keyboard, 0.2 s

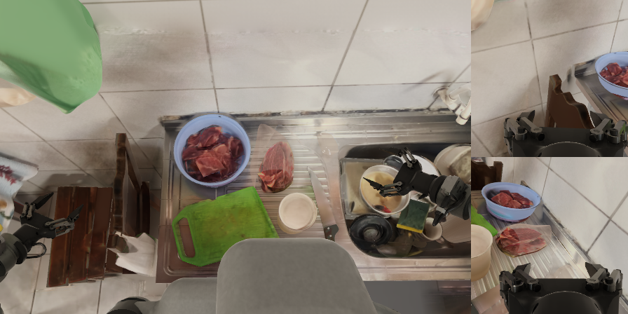R 368 923 325, -56 61 56, 49 -29 82, 89. L -441 933 228, 29 59 76, 94 0 -35, 89. Camera 1166, 0 94 35, 100 0 0

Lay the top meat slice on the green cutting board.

R> a43 f11 w13 i2 q14 l6
